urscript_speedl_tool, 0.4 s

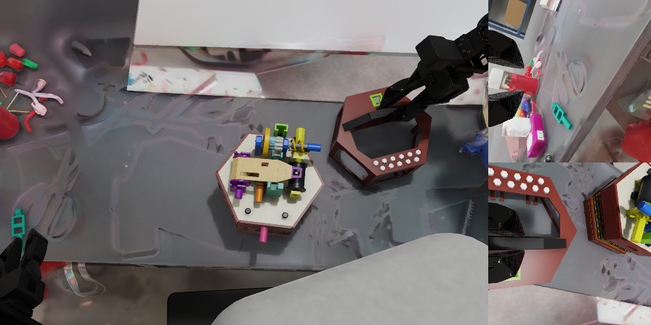R 299 792 372, -49 87 -12, -25 0 97, 18. L -418 795 109, -27 59 77, -86 22 -46, 30. Camera 914, 0 95 31, 100 0 0

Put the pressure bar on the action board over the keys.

speedl(in_tool([0.000, 0.000, 0.000, 0.00, 0.00, 0.00]), a=5) # right
rq_move(255) # right
speedl(in_tool([-0.007, 0.090, 0.013, 0.22, -0.46, 0.41]), a=5) # left
rq_move(177) # left
